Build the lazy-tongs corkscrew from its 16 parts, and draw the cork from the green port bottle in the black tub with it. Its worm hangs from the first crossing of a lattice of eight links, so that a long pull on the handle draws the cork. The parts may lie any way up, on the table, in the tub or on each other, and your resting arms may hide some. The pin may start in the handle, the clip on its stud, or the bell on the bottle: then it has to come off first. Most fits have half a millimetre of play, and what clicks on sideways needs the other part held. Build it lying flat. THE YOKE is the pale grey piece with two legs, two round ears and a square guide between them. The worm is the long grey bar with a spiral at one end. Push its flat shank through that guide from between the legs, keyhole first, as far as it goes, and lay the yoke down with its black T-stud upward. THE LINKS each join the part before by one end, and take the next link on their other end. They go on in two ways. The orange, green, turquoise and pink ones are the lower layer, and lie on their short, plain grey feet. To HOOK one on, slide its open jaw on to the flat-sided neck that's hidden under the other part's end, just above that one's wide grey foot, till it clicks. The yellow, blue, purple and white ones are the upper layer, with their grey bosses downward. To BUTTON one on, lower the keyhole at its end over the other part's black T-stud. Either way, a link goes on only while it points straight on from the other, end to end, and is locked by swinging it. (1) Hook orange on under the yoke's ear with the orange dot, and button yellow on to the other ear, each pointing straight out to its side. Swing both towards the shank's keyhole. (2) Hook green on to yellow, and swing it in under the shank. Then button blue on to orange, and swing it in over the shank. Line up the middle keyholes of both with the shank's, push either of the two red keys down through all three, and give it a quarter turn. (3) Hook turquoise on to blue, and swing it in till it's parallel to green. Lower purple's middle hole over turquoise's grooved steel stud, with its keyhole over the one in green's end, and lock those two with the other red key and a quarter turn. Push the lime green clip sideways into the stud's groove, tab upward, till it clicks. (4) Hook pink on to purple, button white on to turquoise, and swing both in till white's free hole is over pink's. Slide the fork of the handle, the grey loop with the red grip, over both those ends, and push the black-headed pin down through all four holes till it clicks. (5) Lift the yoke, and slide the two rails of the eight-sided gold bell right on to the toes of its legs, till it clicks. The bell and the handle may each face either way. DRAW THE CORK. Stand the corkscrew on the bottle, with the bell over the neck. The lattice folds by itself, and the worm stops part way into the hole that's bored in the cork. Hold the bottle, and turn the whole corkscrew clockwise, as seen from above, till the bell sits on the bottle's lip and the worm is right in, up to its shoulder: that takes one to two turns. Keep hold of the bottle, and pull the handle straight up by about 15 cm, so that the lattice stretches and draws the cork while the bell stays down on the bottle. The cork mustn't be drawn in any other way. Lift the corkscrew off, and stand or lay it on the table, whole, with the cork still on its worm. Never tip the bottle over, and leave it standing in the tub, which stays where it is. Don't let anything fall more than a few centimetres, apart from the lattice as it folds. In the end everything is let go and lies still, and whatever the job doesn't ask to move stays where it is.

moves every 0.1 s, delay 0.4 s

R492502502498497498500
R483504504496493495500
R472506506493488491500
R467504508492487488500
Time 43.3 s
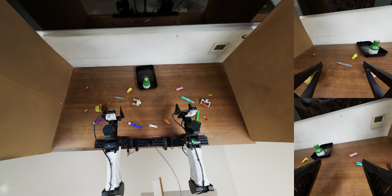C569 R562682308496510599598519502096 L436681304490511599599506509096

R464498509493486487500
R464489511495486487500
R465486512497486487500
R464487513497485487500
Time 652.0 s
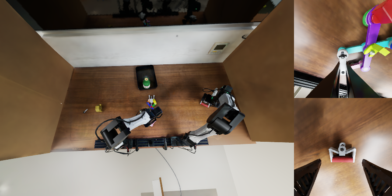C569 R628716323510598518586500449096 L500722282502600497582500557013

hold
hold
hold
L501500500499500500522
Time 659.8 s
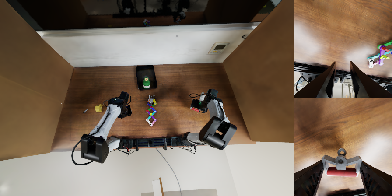C569 R596711310502599514593503464076 L455701293503600495595499532034

R478497486500502497490 L467496509499514502500
R479497486500503498490 L467498508498515502500
R476498484499502498490 L462499509497515502500
R468499481499501498490 L455499511497515502500
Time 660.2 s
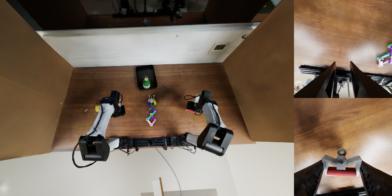C569 R586711306502599514595503468076 L444701294503600494597499523034

R479498487500502497490 L466500508497513502500
R480498487500503497490 L466501508497514502493
R476499485500503497490 L462502509497514502493
R469500481500502498490 L454503510497514502500
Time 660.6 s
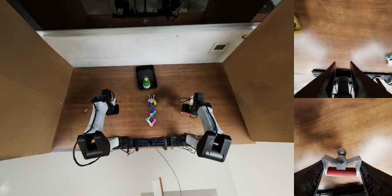C569 R576711301501599513596503472076 L433700297502600494599499513034

R480499486500503498490 L465502508497512502500
R481499487500504498490 L465503509498513501500
R477500486500503498490 L461504511498514501500
R470500482500502498490 L453506512498514501500
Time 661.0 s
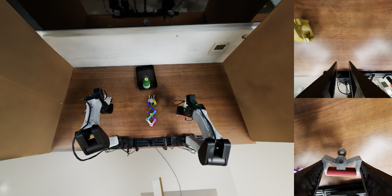C569 R566711297500599511597503476076 L422700299500600492600500503028

R481500487501504498490 L465506509498512501500
R481499488501505498490 L465506509498512501500
R477499486501504498490 L461506510498513501500
R470500483501503498490 L453508511497513501500
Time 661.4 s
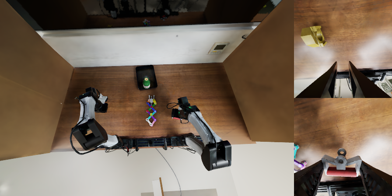C569 R556712292499600509598503480076 L411701301499600491600500493028

R481500489501505498490 L464507507497511501500
R482500489501506498490 L465507507497512501500
R477500488500505497490 L461507509498512501500
R470500486500503498490 L453509510497513501500
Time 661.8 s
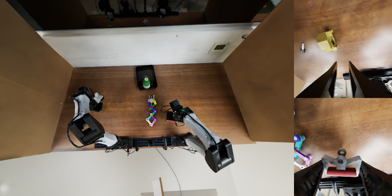C569 R546712287498600508599503484076 L399702304498600491599500483028

R478497494502505498490 L464509505497510500500
R475493497504505500490 L465509505497511500500
R468492497504503501490 L462509506497512500500
R462493493503502501490 L455510507496513500500
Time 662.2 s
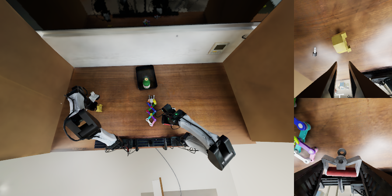C569 R537713281499600505599502487076 L388704307496600491596501473028

R472493498504504501490 L467511503496510499500
R469493497504504502490 L470514502496510499500
R462493495504503503490 L469516503496510499500
R455493493503501503490 L464519503496510499500
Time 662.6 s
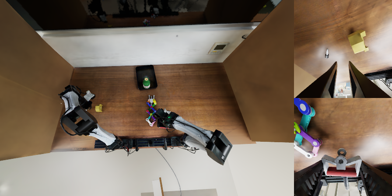C569 R529714275501600502599499490076 L376705311494600492593503464028

R454493492503502504490 L474524498496507498500
R453493490502502504490 L484527496496505498500
R454494489502501504490 L491527496497503498500
R466494494502502504490 L494522497497502499500
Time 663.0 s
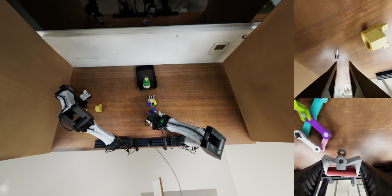C569 R520715271502600501600498492076 L366707313493599492589503455028

R473502497502503504490 L497518494496501498500
R477508499502503504490 L500517493496501497500
R477511499501502503490 L500517493496500497500
R480509499501502502490 L500517493496500497500
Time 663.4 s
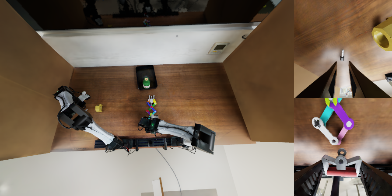C569 R508715266502600501600498496076 L361712313492599492587503451028

R483504500502502503490 L500517493496500497500
R486502502502502504490 L500514494497500498500
R488501504502502504490 L500508496
R492504504502502502490 L500503498
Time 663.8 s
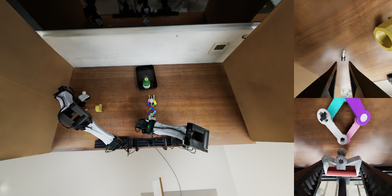C569 R503720265502600500600498496076 L360712314492599491587503450028

R495506504
R497507504
R498508504
R501507503
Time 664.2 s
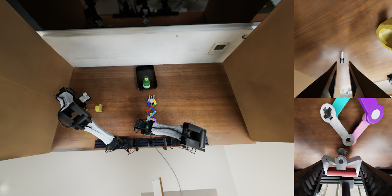C569 R500722265500600501600500496076 L360716312494599489587500450028

R503505502
R503503502
R501502503
R501502503
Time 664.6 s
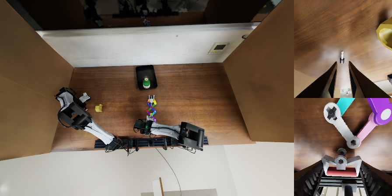C569 R499724265498600501600502496076 L360716312494599489587500450028

R501502502
R502502502
R502501502
R501501502
R500500502
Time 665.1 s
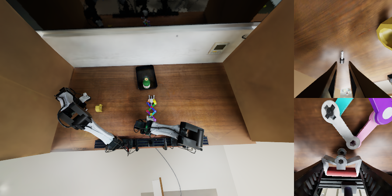C569 R499724265499600501600502496076 L360716312494599489587500450028

R500500502
R501500502
hold
hold
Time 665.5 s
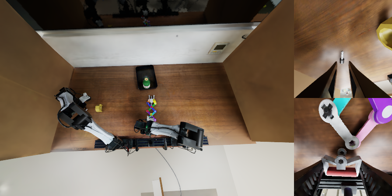C569 R499725265499600501600501495076 L360716312494599489587500450028

hold
hold
R500501501
R501502502500500499490
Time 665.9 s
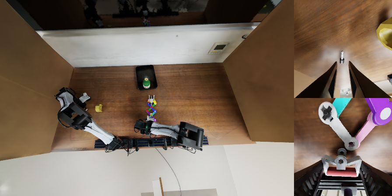C569 R499725266499600502600501494076 L360716312494599489587500450028

R502502503
R503502504
R504500505
R504500506
R504500506
R505499506
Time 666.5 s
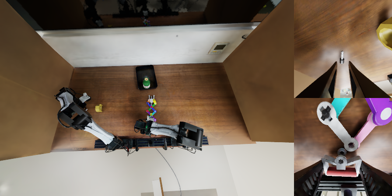C569 R499725266500600502600500494076 L360716312494599489587500450028

R506499506
R506500506
R507500506
R508499506
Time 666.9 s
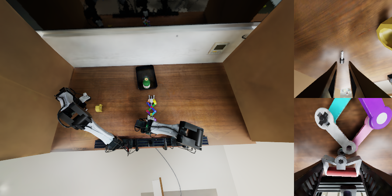C569 R500726267500600502600500493076 L360716312494599489587500450028

R508500506
R508500505
R508500505
R509500505
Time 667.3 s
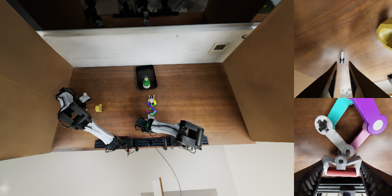C569 R501726269500600502600501493076 L360716312494599489587500450028

R508499505
R507500504
R506499504
R505499504
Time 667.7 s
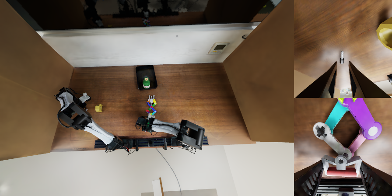C569 R502726270499600502600501493076 L360716312494599489587500450028

R505499504
R505499504
R504499503
R504499502
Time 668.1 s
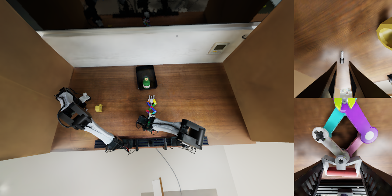C569 R503726272499600502600501493076 L360716312494599489587500450028

R504499501
R503499501
R503499501
R503499500
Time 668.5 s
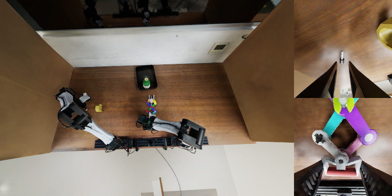C569 R503726273499600502600501493076 L360716312494599489587500450028

R503499500
R502499500
hold
hold
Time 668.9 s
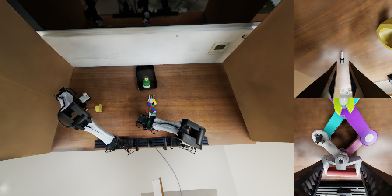C569 R503726273499600502600501494076 L360716312494599489587500450028

hold
R501500499501499500490
R502500499501498500490
R504500499501491500490
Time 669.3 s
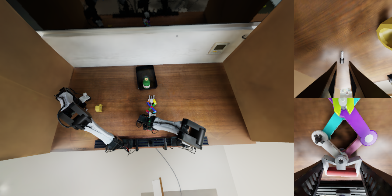C569 R504726273499600502600501494076 L360716312494599489587500450028

R505500499501484500490
R505500501501479500490
R503500503501477500490
R499500504501483500490
R497500504500489501490
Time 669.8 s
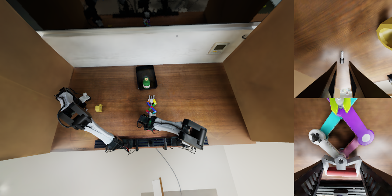C569 R505726273500600502600500498076 L360716312494599489587500450028

R495499502500501501490
R494499501500510501490
R492499500500518501490
R491499500500523501490
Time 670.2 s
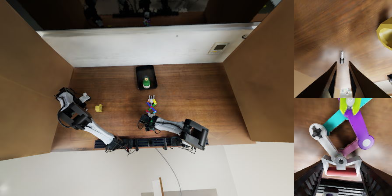C569 R507726273500600502599499517076 L360716312494599489587500450028

R490499501500525501490
R488499502500526502490
R487499502500526502490
R486499503500527501490
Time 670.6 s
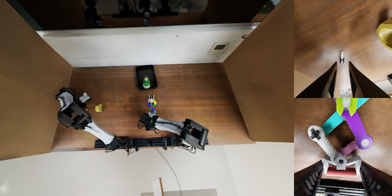C569 R507726273500600502600500510076 L360716312494599489587500450028

R488499502501513501490
R489499500501499501490
R491499498501487501490
R493499497501480501490
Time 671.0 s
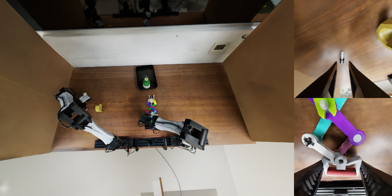C569 R507726274500600502599500486076 L360716312494599489587500450028

R494499496500483501490
R494499496500489501490
R494500496500494501490
R494499496500496501490
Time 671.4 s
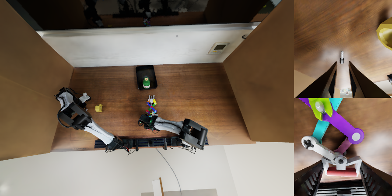C569 R507726274501600503599500484076 L360716312494599489587500450028

R494499496500497501490
R494499496500497501490
R494499497
R495500498
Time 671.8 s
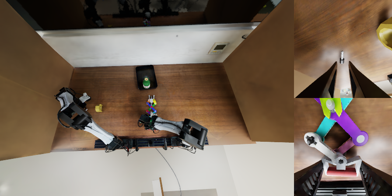C569 R507726274501600503600499494076 L360716312494599489587500450028

R496499500
R496499500
R496499500
R496499500
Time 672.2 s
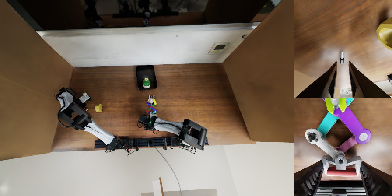C569 R506726273501600503600499497076 L360716312494599489587500450028

R496499500
R496499501
R497499501
R497500501
R498500501
R498500501
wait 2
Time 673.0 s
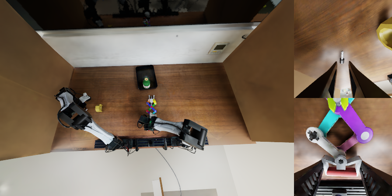C569 R506725272501600503600500497076 L360716312494599489587500450028

hold
hold
R501499500
R501498500500499500490
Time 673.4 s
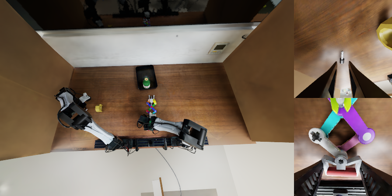C569 R505725273500600503600500497076 L360716312494599489587500450028

R501497500
R501496500
R501496499
R502497498
R503497497
R505497497
R506497497
R507497496
R507497496
R507497496
R507498497
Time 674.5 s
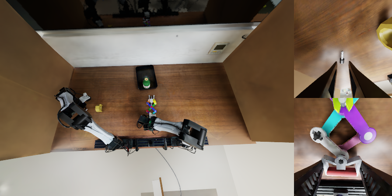C569 R504725272500600503600500498076 L360716312494599489587500450028

R507500497
R507502497
R507504497
R505503498
R505503498
R504502498
R504502498
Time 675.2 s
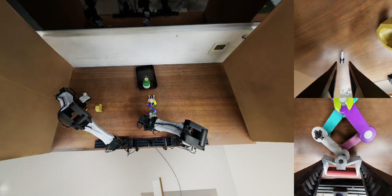C569 R505725272499600503600501498076 L360716312494599489587500450028

R503501499
hold
hold
hold
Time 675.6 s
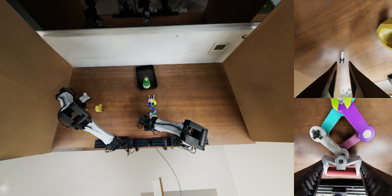C569 R506725272500600503600500498076 L360716312494599489587500450028

hold
hold
R502500503500492500490
R503500506500485500490
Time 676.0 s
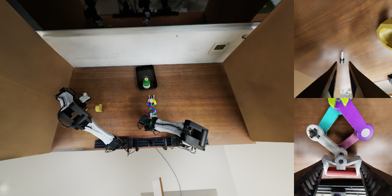C569 R506725271500600503600500498076 L360716312494599489587500450028

R504500508500479500490
R504500509500476500490
R503500507500481500490
R501500505500486500490
R500500504500492500490
R499500505500495500490
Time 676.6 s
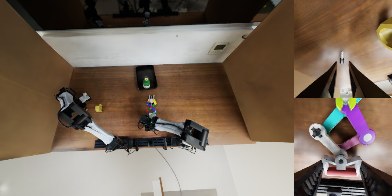C569 R507725272500600503599500511076 L360716312494599489587500450028

R499500505
R498500506
R497500506
R497500505
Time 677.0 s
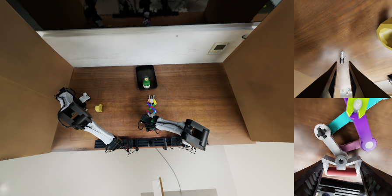C569 R507725273499600503597500524076 L360716312494599489587500450028

R497500505
R497500505
R497500505
R497500505
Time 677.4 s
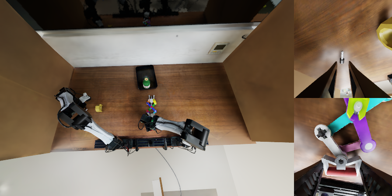C569 R507725274499600503597500525076 L360716312494599489587500450028

R497500504
R496500503
R496500502
R497500501
R498500501
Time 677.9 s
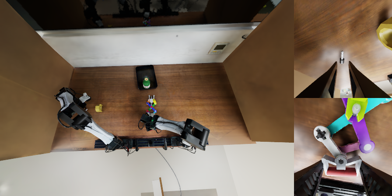C569 R508725274499600503597500525076 L360716312494599489587500450028

hold
hold
hold
hold
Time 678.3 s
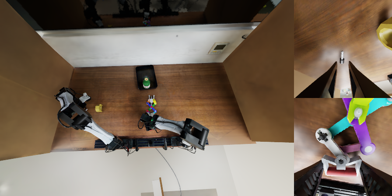C569 R507725275499600503597500526076 L360716312494599489587500450028

R500500498
R500500496
R501500495
R502499494
R503500494
R504500492
R504500491
R505500491
R506500491
R507500491
R507500491
R508500492
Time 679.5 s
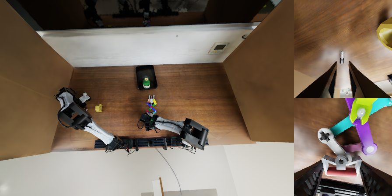C569 R506725274499600503597500526076 L360716312494599489587500450028

R508500492
R508500492
R508500492
R506500494
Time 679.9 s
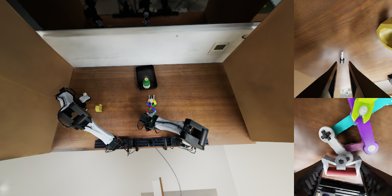C569 R506725274499600503597500526076 L360716312494599489587500450028

R504500497
R503500499
R502500499
hold
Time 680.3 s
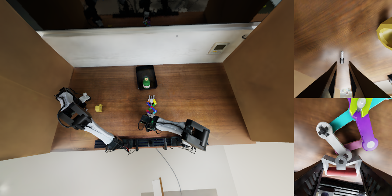C569 R507725273499600503597501526076 L360716312494599489587500450028

hold
hold
hold
R501500499
